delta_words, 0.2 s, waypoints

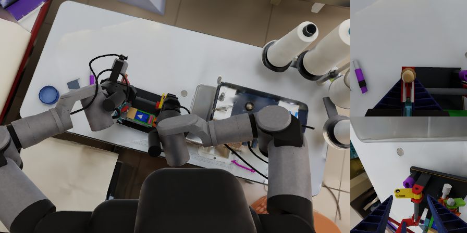R -34 1047 231, -3 85 52, -29 49 -82, 67. L -175 1050 310, 17 84 51, 95 0 -32, 12. Camera 1159, 0 98 18, 100 0 0

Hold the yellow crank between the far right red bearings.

R left 3 up 4 away 2 tipleft 1 open 1 L right 2 close 12
